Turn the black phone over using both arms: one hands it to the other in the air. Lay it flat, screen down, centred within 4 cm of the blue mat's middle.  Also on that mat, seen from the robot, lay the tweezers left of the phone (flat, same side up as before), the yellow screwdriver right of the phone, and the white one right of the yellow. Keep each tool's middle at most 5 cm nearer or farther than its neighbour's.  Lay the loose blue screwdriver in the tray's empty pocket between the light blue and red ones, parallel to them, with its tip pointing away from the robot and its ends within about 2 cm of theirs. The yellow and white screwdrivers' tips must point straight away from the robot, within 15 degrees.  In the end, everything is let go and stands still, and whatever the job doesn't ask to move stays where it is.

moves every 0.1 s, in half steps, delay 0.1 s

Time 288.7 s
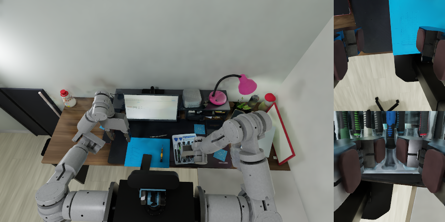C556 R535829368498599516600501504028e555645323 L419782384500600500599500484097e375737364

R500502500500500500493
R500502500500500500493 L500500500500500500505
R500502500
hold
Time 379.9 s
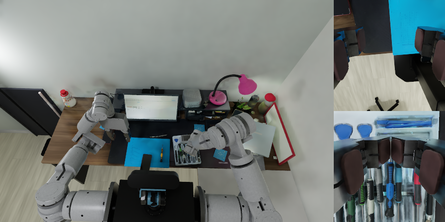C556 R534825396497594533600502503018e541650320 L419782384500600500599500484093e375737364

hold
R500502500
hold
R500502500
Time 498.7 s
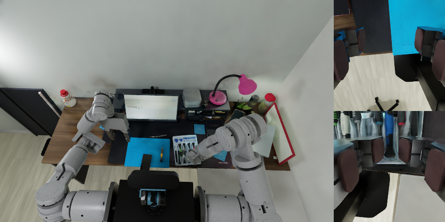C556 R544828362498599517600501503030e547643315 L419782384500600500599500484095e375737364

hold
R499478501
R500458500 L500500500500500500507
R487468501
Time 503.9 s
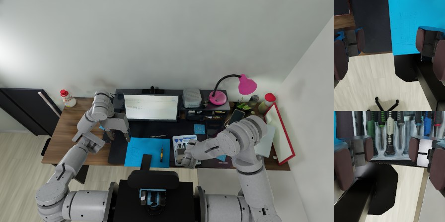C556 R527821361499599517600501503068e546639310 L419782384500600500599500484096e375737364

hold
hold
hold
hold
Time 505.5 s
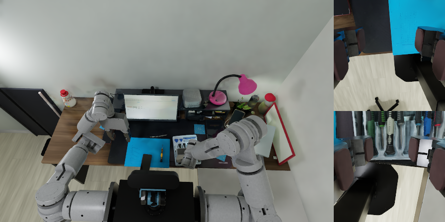C556 R527821361499599517600501503068e546639310 L419782384500600500599500484094e375737364

hold
hold
hold
hold
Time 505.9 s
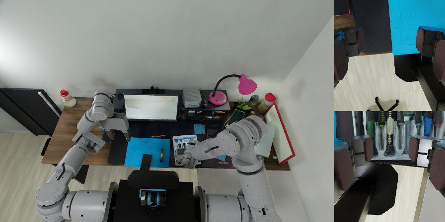C556 R527821361499599517600501503068e546639310 L419782384500600500599500484096e375737364

hold
hold
hold
hold
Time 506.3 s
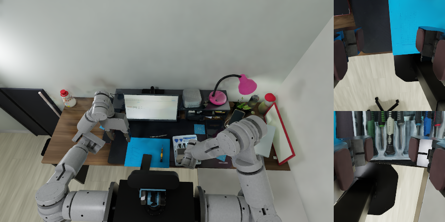C556 R527821361499599517600501503068e546639310 L419782384500600500599500484094e375737364

L500500500500500500505
hold
hold
L500500500500500500506
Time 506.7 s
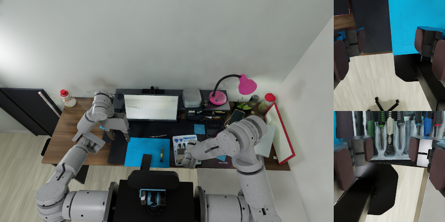C556 R527821361499599517600501503068e546639310 L419782384500600500599500484095e375737364

hold
hold
L500500500500500500507
hold
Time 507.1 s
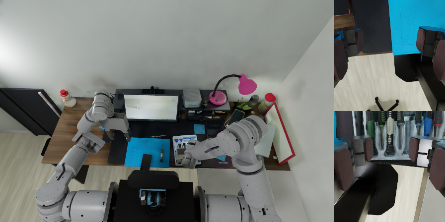C556 R527821361499599517600501503068e546639310 L419782384500600500599500484096e375737364

hold
L500500500500500500506
hold
hold
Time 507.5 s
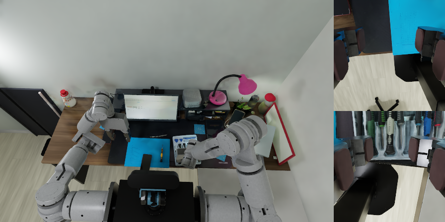C556 R527821361499599517600501503068e546639310 L419782384500600500599500484094e375737364

hold
hold
hold
hold
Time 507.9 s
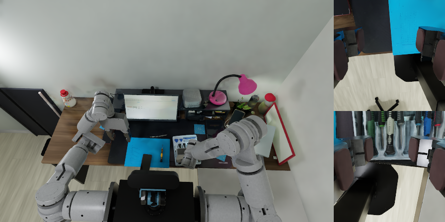C556 R527821361499599517600501503068e546639310 L419782384500600500599500484097e375737364

hold
hold
hold
hold
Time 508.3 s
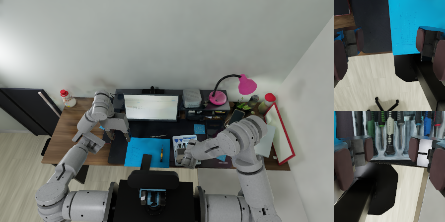C556 R527821361499599517600501503068e546639310 L419782384500600500599500484094e375737364

L500500500500500500505
hold
R500502500499500501462
R500504500499500501462 L500500500500500500506
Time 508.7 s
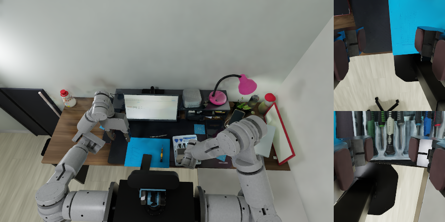C556 R527821360499599517600501503048e546639310 L419782384500600500599500484095e375737364

R500506500
R501506499
R501506499 L500500500500500500507
R500506500
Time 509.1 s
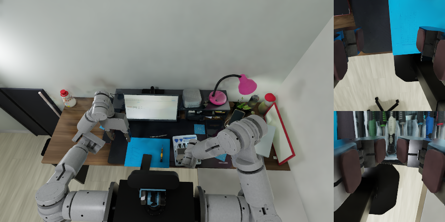C556 R527822361498599516600502503029e547640311 L419782384500600500599500484096e375737364

hold
R501504499 L500500500500500500505
R500504500
R500504500
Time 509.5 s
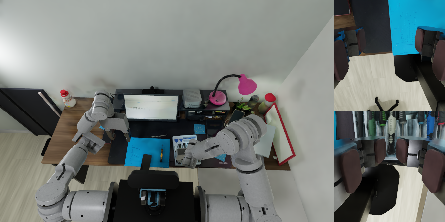C556 R527823360498599516600502503029e546640311 L419782384500600500599500484093e375737364

R500506500
R500506500
R501506499
hold
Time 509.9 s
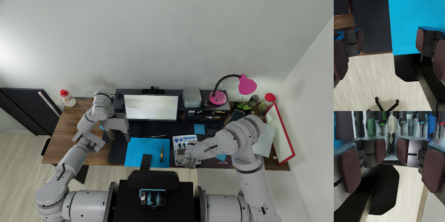C556 R527824360498599516600502503029e545641312 L419782384500600500599500484096e375737364

R500504500
R500504500
R500506500
R500506500
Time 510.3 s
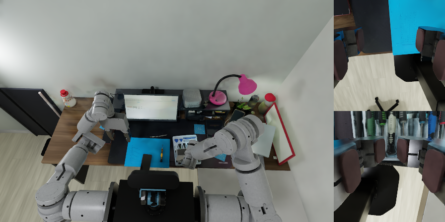C556 R527824360498599516600502503030e545642312 L419782384500600500599500484094e375737364

R501506499 L500500500500500500505
hold
R500504500
R500504500 L500500500500500500507
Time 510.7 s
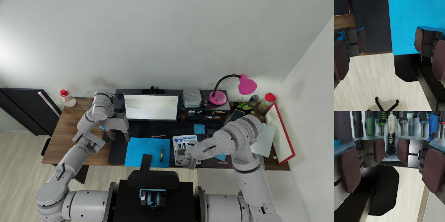C556 R527825360498599516600502503030e544642312 L419782384500600500599500484094e375737364

R500504500
R500504500
R500506500 L500500500500500500506
R500506500
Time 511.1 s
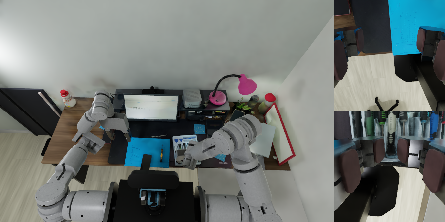C556 R527826360498599516600502503030e543643312 L419782384500600500599500484096e375737364

R500506500
R500504500 L500500500500500500506
R501504499
R503504500
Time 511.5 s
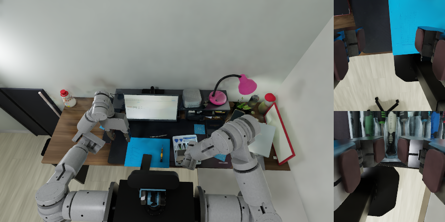C556 R527827360498599516600502503030e543643313 L419782384500600500599500484094e375737364

hold
R503502500
R501504499
hold
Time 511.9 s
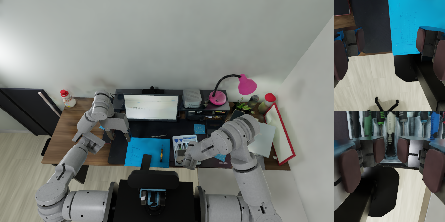C556 R527827361498599516600502503030e542644313 L419782384500600500599500484097e375737364

R503502500
R501502501 L500500500500500500505
R500504500
hold
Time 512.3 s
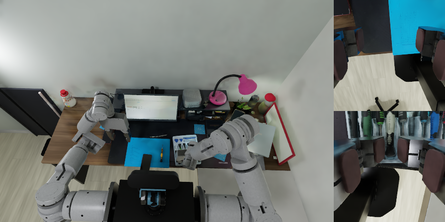C556 R527828361498599516600502503029e542644313 L419782384500600500599500484094e375737364

R500502500 L500500500500500500505
R500502500
R500504500
L500500500500500500507
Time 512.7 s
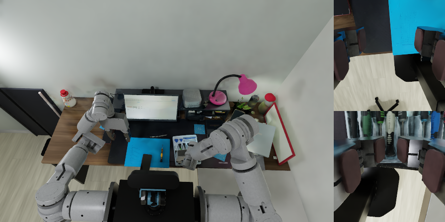C556 R527828361498599516600502503028e542645313 L419782384500600500599500484094e375737364

R500504500
hold
R500502500 L500500500500500500506
R500502500
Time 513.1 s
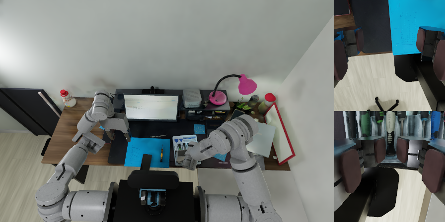C556 R528829361498599516600502503029e541645314 L419782384500600500599500484096e375737364

hold
hold
hold
hold
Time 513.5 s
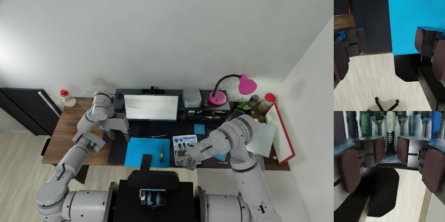C556 R528829361498599516600502503029e541645314 L419782384500600500599500484094e375737364

hold
hold
hold
hold
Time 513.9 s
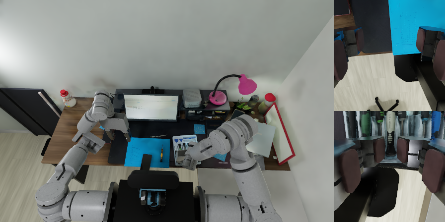C556 R528829361498599516600502503029e541645314 L419782384500600500599500484097e375737364

hold
L500500500500500500505
hold
hold
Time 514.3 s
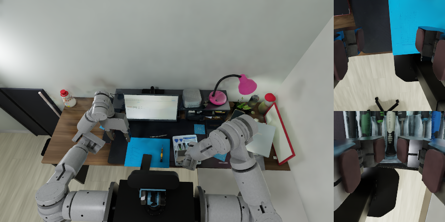C556 R528829361498599516600502503029e541645314 L419782384500600500599500484093e375737364

L500500500500500500506
hold
hold
L500500500500500500507
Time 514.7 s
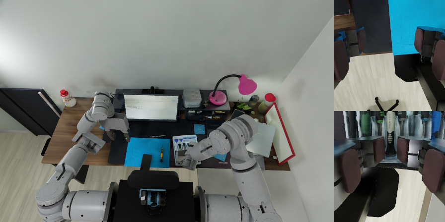C556 R528829361498599516600502503029e541645314 L419782384500600500599500484094e375737364

hold
hold
L500500500500500500506
hold
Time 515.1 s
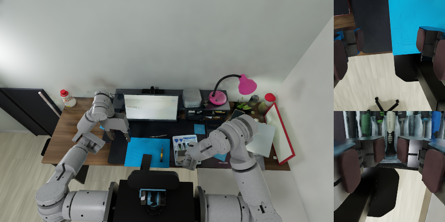C556 R528829361498599516600502503029e541645314 L419782384500600500599500484095e375737364

hold
hold
hold
hold
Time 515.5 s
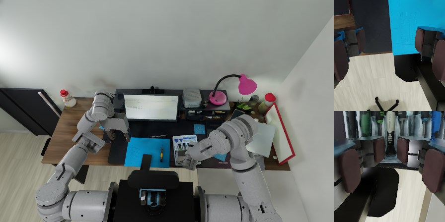C556 R528829361498599516600502503029e541645314 L419782384500600500599500484094e375737364

hold
hold
hold
hold
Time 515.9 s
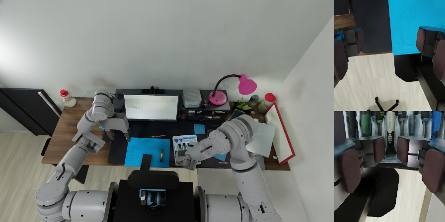C556 R528829361498599516600502503029e541645314 L419782384500600500599500484097e375737364

hold
L500500500500500500505
hold
hold
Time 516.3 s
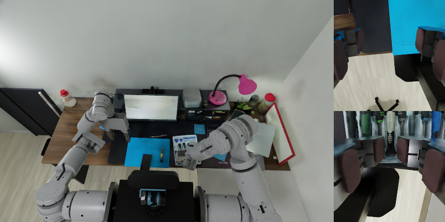C556 R528829361498599516600502503029e541645314 L419782384500600500599500484094e375737364

L500500500500500500506
hold
hold
L500500500500500500507
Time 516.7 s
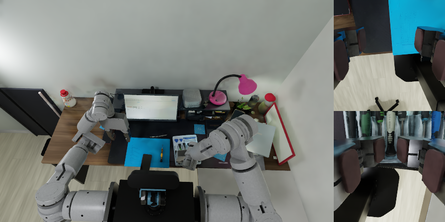C556 R528829361498599516600502503029e541645314 L419782384500600500599500484094e375737364

hold
hold
L500500500500500500505
hold
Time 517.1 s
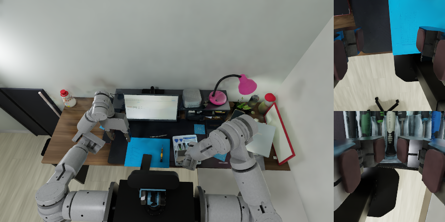C556 R528829361498599516600502503029e541645314 L419782384500600500599500484095e375737364

hold
L500500500500500500505
hold
hold
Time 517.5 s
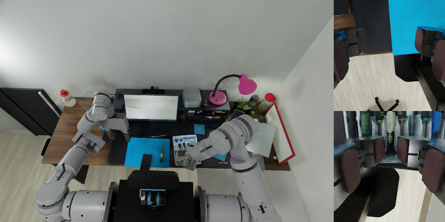C556 R528829361498599516600502503029e541645314 L419782384500600500599500484095e375737364

hold
R499502499500500500489
R500502500500500500489
hold
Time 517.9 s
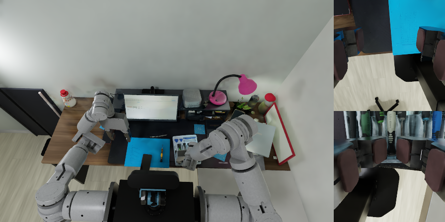C556 R527829360498599516600502503019e541645314 L419782384500600500599500484097e375737364

hold
L500500500500500500505
hold
hold
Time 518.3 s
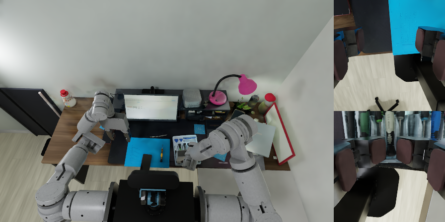C556 R528829360498599516600502503018e541645314 L419782384500600500599500484093e375737364

L500498500500500500506
hold
hold
L500500500500500500507
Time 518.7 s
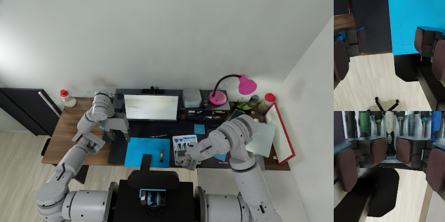C556 R528829360498599516600502503018e541645314 L419783384500600500599500484094e375737364

hold
hold
L500500500500500500505
hold
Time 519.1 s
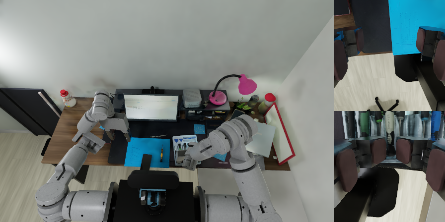C556 R528829360498599516600502503018e541645314 L419783384500600500599500484095e375737364

hold
L500500500500500500505
hold
hold
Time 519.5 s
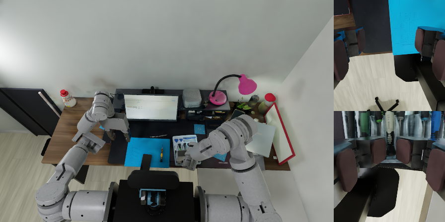C556 R528829360498599516600502503018e541645314 L419783384500600500599500484094e375737364

hold
hold
hold
hold
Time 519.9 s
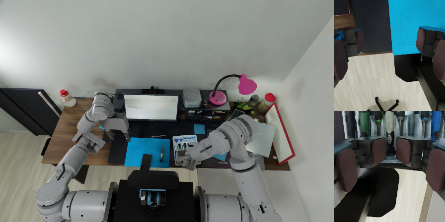C556 R528829360498599516600502503018e541645314 L419783384500600500599500484097e375737364

hold
L500500500500500500505
hold
hold
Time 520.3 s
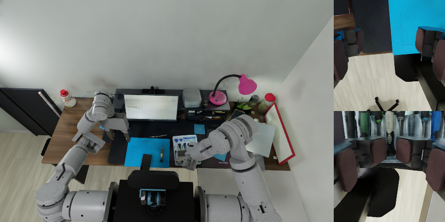C556 R528829360498599516600502503018e541645314 L419783384500600500599500484094e375737364

L500500500500500500506
hold
hold
L500500500500500500507
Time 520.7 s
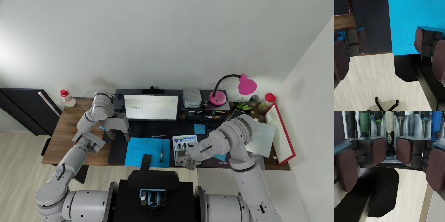C556 R528829360498599516600502503018e541645314 L419783384500600500599500484091e375737364

hold
hold
L500500500500500500505
hold
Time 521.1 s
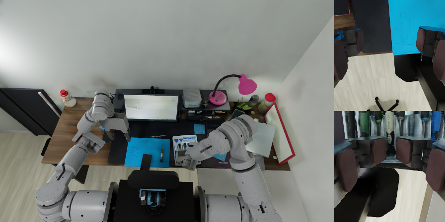C556 R528829360498599516600502503018e541645314 L419783384500600500599500484095e375737364

hold
L500500500500500500505
hold
hold
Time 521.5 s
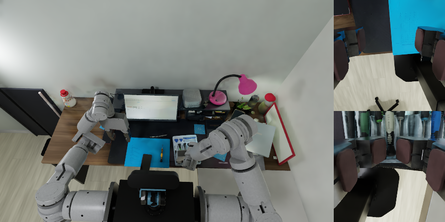C556 R528829360498599516600502503018e541645314 L419783384500600500599500484094e375737364

hold
hold
hold
hold
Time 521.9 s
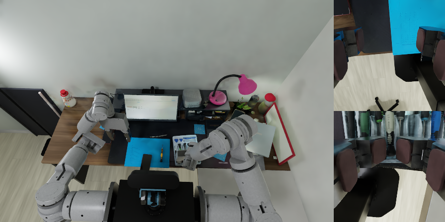C556 R528829360498599516600502503018e541645314 L419783384500600500599500484097e375737364

hold
L500500500500500500505
hold
R501494499
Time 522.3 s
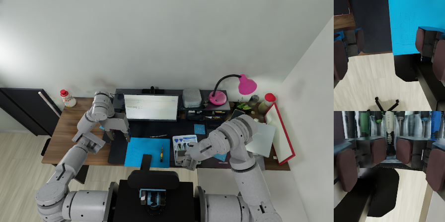C556 R528829360498599516600502503018e541645314 L419783384500600500599500484094e375737364

R500488500 L500500500500500500506
R500478500
R500468500
R499460501 L500500500500500500507
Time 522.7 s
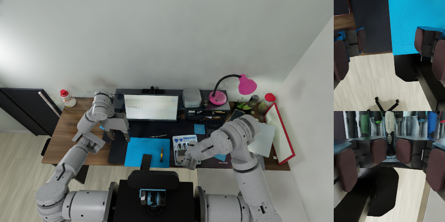C556 R528827361498599516600501503018e543644313 L419783384500600500599500484091e375737364

R499454501
R497472500
R497490503 L500500500500500500505
R500500500
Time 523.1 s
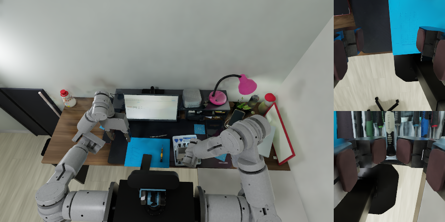C556 R528820361498599516600502502018e549638311 L419783384500600500599500484095e375737364

hold
L500500500500500500505
hold
hold
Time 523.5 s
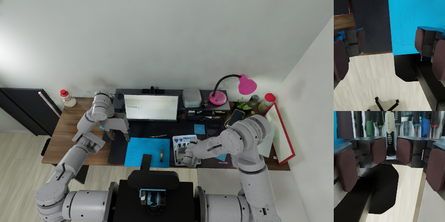C556 R528820361498599516600502503018e549638311 L419783384500600500599500484094e375737364

hold
hold
hold
hold
